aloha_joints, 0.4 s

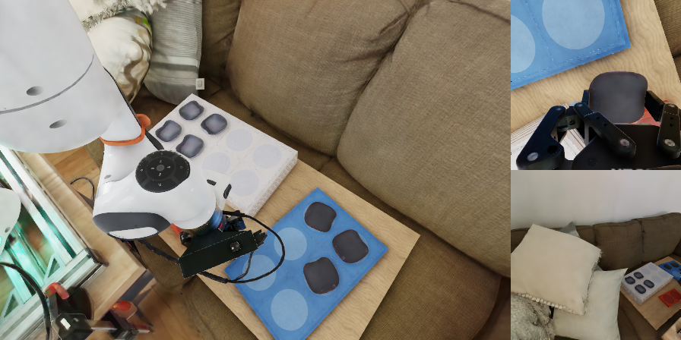R joints -43 55 -1 -135 -6 192 -102, 297 -285 247, 1 -2 -100, -90 43 -2, 74. Camera 278 -518 880, 30 42 -86, 70 -71 -11
[-0.749, 0.958, -0.026, -2.357, -0.107, 3.345, -1.788, 0.84]

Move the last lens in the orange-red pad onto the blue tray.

[-0.821, 0.954, 0.011, -2.194, -0.053, 3.160, -1.682, 0.39]
